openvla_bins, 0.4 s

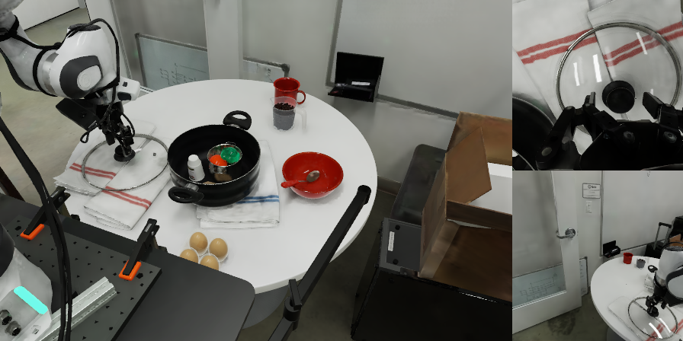R -377 -61 1070, -1 76 65, -75 -44 49, 71. Camera 753, 1 -73 -68

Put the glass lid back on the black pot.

128 128 128 127 128 128 216
